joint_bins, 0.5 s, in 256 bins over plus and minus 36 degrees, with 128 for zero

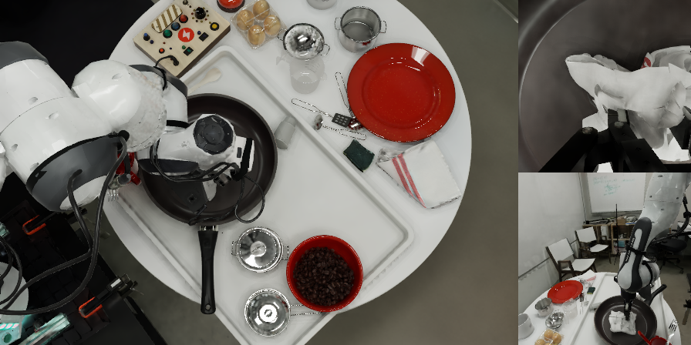R joints -8 46 6 -126 33 170 -36, 493 -8 58, 0 18 -98, -2 98 18, 33. Camera 305 -415 1409, 19 23 -96, 77 -64 0

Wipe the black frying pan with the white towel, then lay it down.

153 131 131 131 130 134 153 0
